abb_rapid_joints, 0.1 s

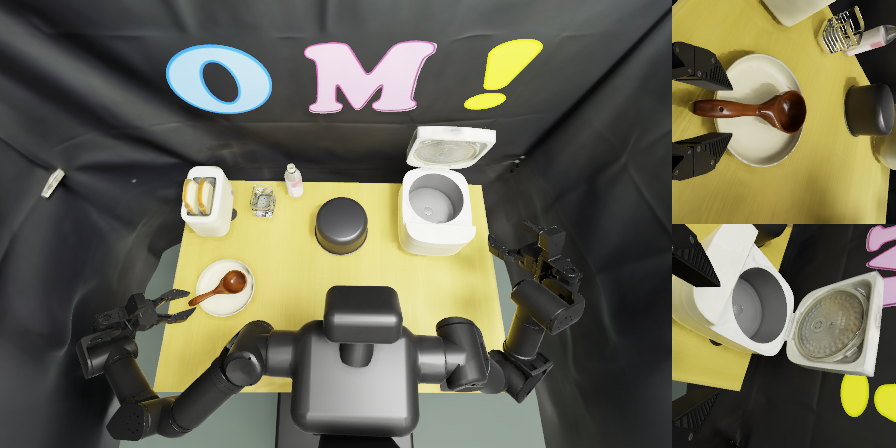R joints 11 -33 -55 -145 7 81 85, 375 -455 284, 77 29 -56, 37 -93 3, 108. L joints 50 44 54 -78 25 -24 -93, 170 535 79, 40 -64 -66, -87 -49 -5, 51. Camera -25 44 1283, 38 0 -93, 2 -100 0
T_ROB_R: MoveAbsJ [10.8,-33.0,-55.0,-145.4,6.7,81.2,84.9], vmax, fine, tool0;
T_ROB_R: g_MoveTo 107.8;
T_ROB_L: MoveAbsJ [49.8,43.7,54.3,-78.1,24.7,-23.5,-92.7], vmax, fine, tool0;
T_ROB_L: g_MoveTo 50.6;

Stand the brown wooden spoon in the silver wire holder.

T_ROB_L: MoveAbsJ [48.0,44.2,49.9,-79.2,22.4,-23.3,-89.7], vmax, fine, tool0;
T_ROB_L: g_MoveTo 40.7;
